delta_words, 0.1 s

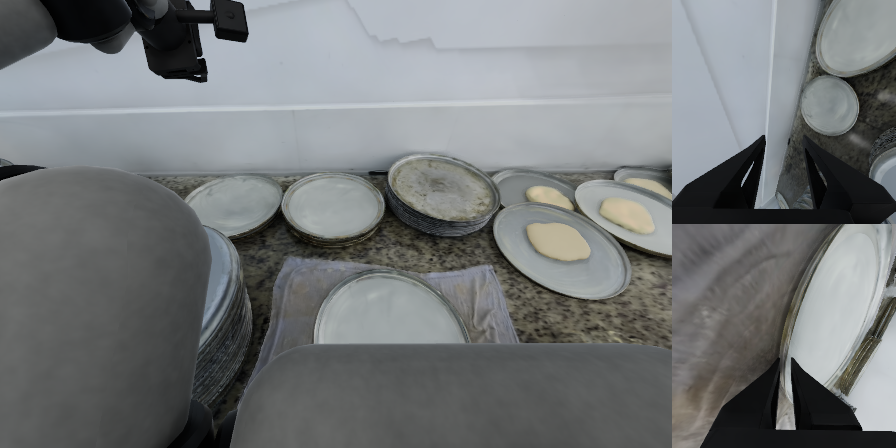R 264 592 125, -53 78 33, -66 -62 42, 12. L -237 118 496, -6 64 77, 15 77 -62, 46. Base. Camera 609, 0 72 70, 100 1 0

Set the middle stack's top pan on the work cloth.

R left 3 up 2 away 6 tipaway 1 open 5 L tipaway 0 close 1 B500500500
